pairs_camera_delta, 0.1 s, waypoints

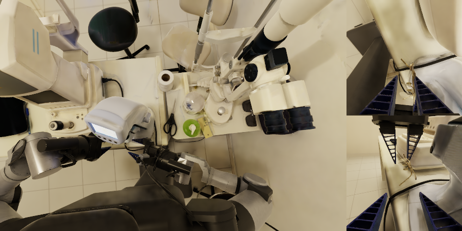R -208 154 700, -94 -23 24, 24 -97 -2, 63. L -305 135 677, 22 8 97, 13 -99 5, 32. Camera 761, -1 -10 -99

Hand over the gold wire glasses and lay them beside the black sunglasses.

R: position x=+0 y=+0 z=+0 rotation rx=+0.1 ry=+0.0 rz=+0.0 grip=-1 | L: position x=+8 y=-1 z=+6 rotation rx=+2.1 ry=-4.0 rz=+3.4 grip=-32
